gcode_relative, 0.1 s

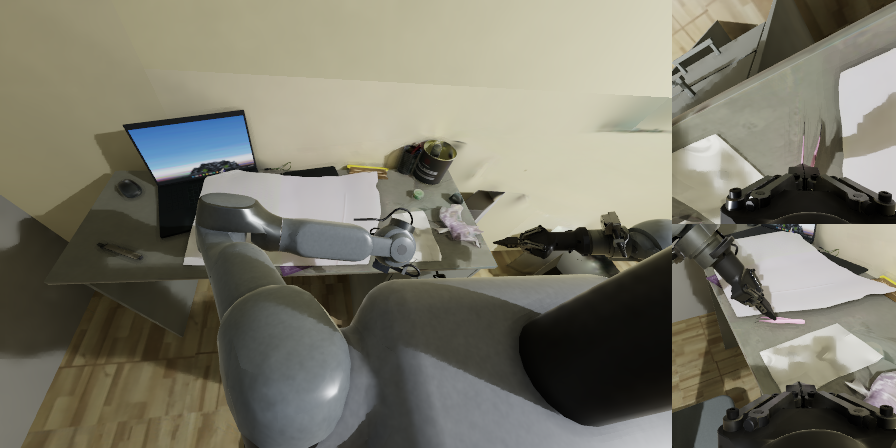R 334 -348 153, 33 75 -57, 91 -41 0, 0. L 416 -66 28, 50 -26 -83, 47 88 0, 1. Camera -13 203 726, 58 -12 -80, -7 -99 10

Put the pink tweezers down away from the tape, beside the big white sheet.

T2 G91 G1 X0.0 Y0.0 Z0.0 A0.0 B0.0 C0.0 S0.0
